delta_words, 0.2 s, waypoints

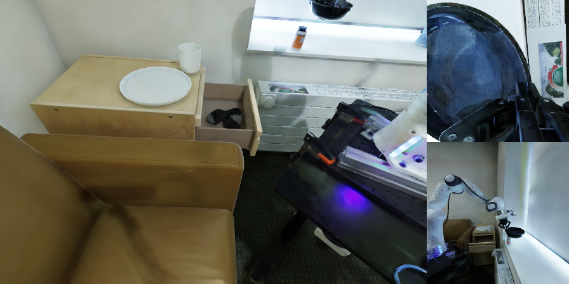R 518 213 998, 7 97 23, -21 24 -95, 8. Camera 484, 4 72 69, 100 -6 0

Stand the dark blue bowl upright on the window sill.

R right 35 down 43 away 56 ccw 1 tipleft 1 close 8
